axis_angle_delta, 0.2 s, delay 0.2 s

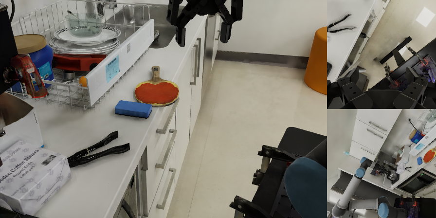R 356 -18 319, 0 4 -100, -67 -74 -3, 85. Camera 111 563 556, 42 -73 -54, -87 -50 0

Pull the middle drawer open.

position: 10.9 -10.7 -7.8; rotation: 0.70 -0.39 -0.60 12.9
